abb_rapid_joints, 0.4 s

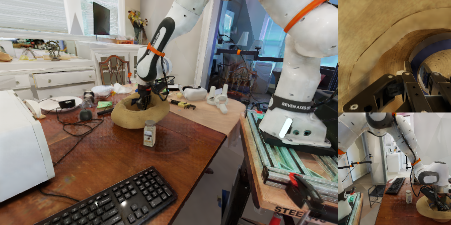R joints 2 47 -10 -107 14 158 -16, 623 -107 37, 6 -5 -100, 3 100 -5, 20. Camera 264 665 421, 24 -88 -41, -95 -30 8
MoveAbsJ [1.8,47.5,-10.3,-106.9,13.6,157.9,-15.5], vmax, fine, tool0;
g_MoveTo 19.7;

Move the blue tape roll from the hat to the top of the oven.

MoveAbsJ [2.0,42.6,-12.3,-106.5,12.6,152.3,-15.9], vmax, fine, tool0;
g_MoveTo 0.0;
